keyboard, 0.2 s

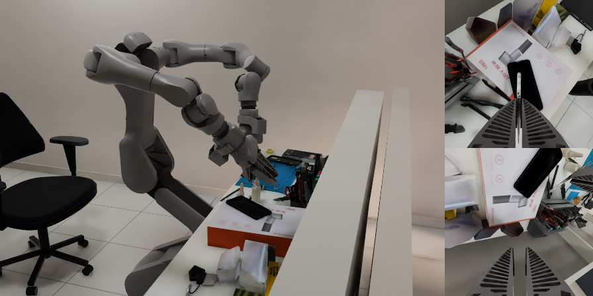R 157 592 1356, 67 70 24, 10 -40 91, 23. L 99 679 1569, 2 94 -34, -90 -13 -41, 8. Camera 852, 0 34 94, 100 0 0

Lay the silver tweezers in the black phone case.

R> d1 w1 L> a8 f7 s27 i1 q4 l2 x4
